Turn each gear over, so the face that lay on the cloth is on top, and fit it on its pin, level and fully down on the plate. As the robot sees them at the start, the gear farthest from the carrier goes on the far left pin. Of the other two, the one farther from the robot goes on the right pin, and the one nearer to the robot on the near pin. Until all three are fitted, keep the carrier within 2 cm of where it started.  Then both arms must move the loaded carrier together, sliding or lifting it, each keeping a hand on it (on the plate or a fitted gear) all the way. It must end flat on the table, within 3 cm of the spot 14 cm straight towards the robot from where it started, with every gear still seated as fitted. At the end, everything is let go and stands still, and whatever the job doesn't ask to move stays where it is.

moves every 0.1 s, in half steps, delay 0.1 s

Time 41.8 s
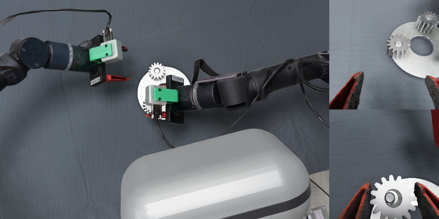C580 R489738296422562503502497600042 L477735319577563508510500400066

R499496498 L500510500
L500508502
L500508502
L500508502
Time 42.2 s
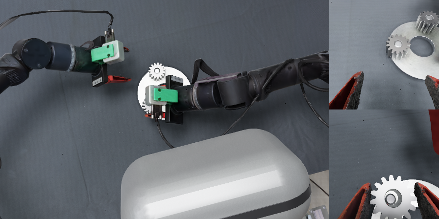C580 R489738296422562503502498600042 L477736319577563508510500401066

L500506500
L500504500
hold
hold
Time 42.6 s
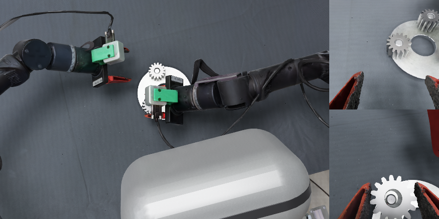C580 R488738295421562503501498600042 L477736319577563508510500401066

hold
R501506502
R505512503
R507516504
R508518502
R505520503
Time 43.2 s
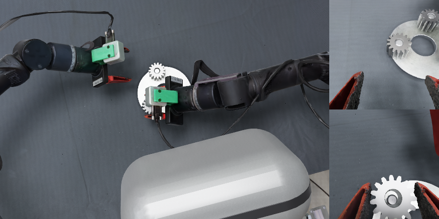C580 R488739295421561502501498600042 L477736319577563508510500401066

R503520503
R501522502501502496490
R500522502500502494490
R498524501498502483490
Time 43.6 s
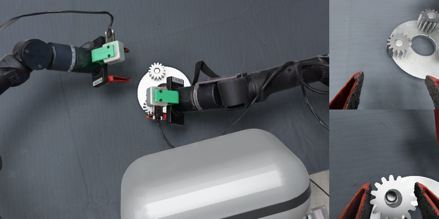C580 R489742296423563503501498600042 L477736319577563508510500401066

R498526501494502474490
R498530500495500480490
R496530501498500491490
R500524502
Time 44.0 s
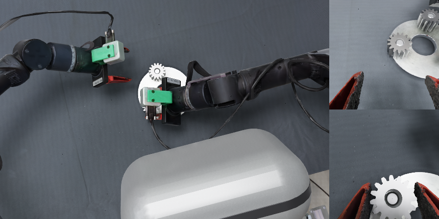C580 R488747296430571501501500600042 L477736319577563508510500401066

R500512500
R500504500
hold
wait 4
R500502500500500500525
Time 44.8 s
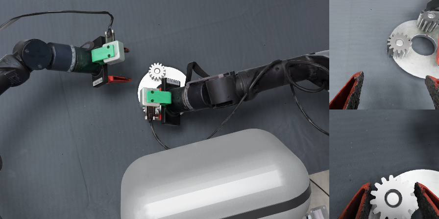C580 R488748296430571501502500600045 L477736319577563508510500401066

R500500500500500500525
R500500500500500498518
R502498500
R510476501 L515500498
